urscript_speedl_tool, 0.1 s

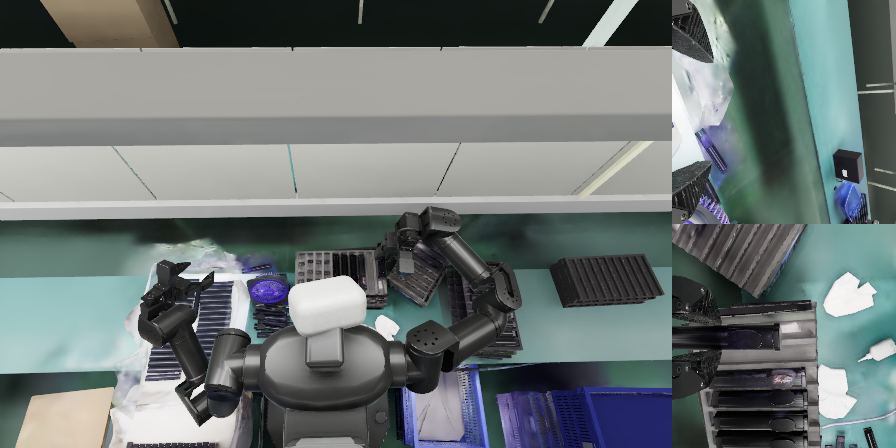R 183 1174 478, -20 98 -1, -98 -20 3, 25. L -465 1195 456, 29 58 76, 94 -1 -35, 92. Camera 1440, 1 88 47, 100 -1 0

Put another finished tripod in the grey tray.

speedl(in_tool([0.058, 0.075, 0.093, -0.08, 0.05, -0.06]), a=5) # right
rq_move(217) # right
speedl(in_tool([0.000, 0.000, 0.000, 0.00, 0.00, 0.00]), a=5) # left
rq_move(0) # left
